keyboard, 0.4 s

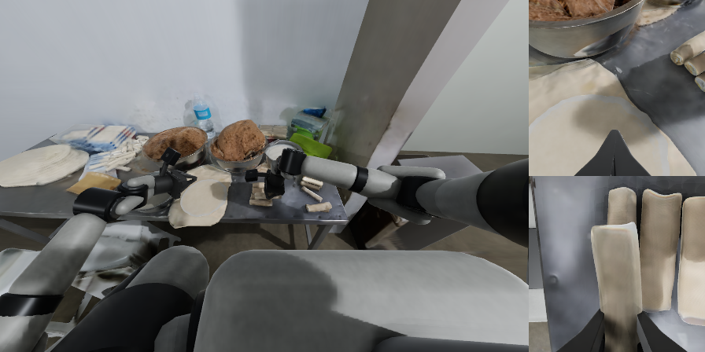R 17 500 375, -25 97 0, 5 1 100, 17. L -251 407 378, 51 53 68, 81 -1 -59, 0. Base. Camera 565, 0 72 69, 100 0 0

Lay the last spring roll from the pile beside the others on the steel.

R> a31 f32 s24 x2
